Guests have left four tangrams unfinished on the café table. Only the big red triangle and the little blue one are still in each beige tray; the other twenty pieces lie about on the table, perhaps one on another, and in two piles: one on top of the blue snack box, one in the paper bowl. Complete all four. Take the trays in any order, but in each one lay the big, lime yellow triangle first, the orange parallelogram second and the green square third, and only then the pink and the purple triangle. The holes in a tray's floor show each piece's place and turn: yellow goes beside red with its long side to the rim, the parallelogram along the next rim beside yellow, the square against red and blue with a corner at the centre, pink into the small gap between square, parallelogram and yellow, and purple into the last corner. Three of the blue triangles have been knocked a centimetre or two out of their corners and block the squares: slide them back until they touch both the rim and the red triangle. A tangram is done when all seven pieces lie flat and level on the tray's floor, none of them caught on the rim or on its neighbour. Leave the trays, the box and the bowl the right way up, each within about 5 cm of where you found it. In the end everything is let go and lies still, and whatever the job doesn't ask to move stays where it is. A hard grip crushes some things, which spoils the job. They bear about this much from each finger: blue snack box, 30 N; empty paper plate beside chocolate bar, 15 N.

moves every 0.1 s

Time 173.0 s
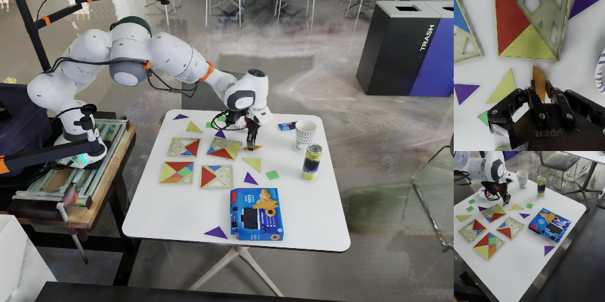C541 R524732515499600500527500596028e425608483

R493496499
R495497498
R497499498
hold
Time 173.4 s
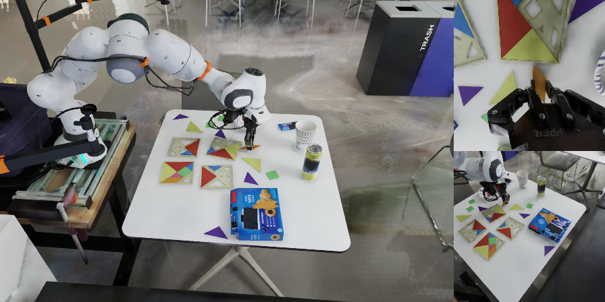C541 R522730515500600499528501596028e424606483

hold
R501501502
R502501502
R502501502
R502501502
R502501502
R502501502
R502501502
R502501502
R501494502
R500488503501500501500
R485483510503501508500
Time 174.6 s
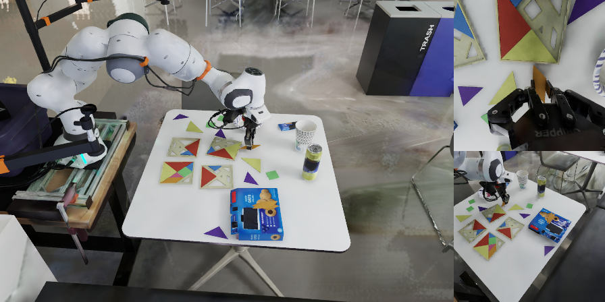C541 R522730516499600500528500596028e424605483

R470479516504501515500
R451481522507502523500
R439484527508502528500
R443495525509501527500
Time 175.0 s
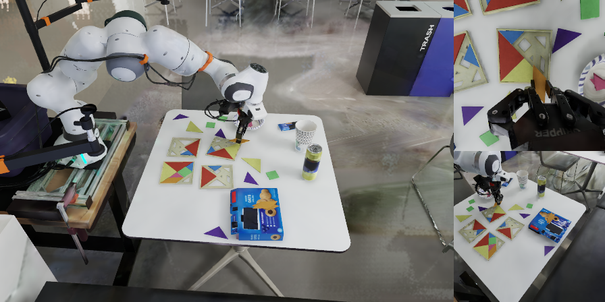C541 R509726523479598505531502595028e424604483

R451506522508501523500
R470512514507500516500
R484516509506500510500
R494511506505499506500
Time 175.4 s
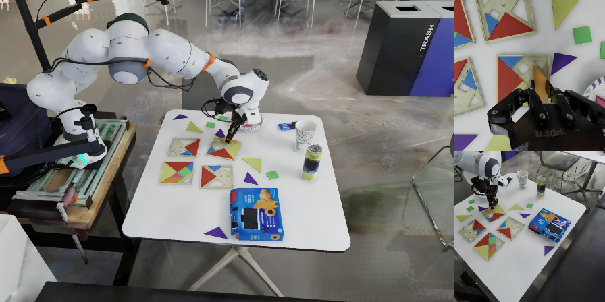C541 R499730526466593509532503595028e425607483

R498505504504498504500e505508502
R500499502504498503500
R501496502503498502500
R501496501502498502500
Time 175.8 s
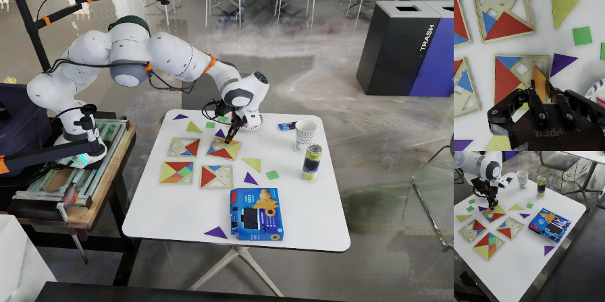C541 R499731527465593511531501595028e425608483

R500497501502498502500
R500497500
hold
hold
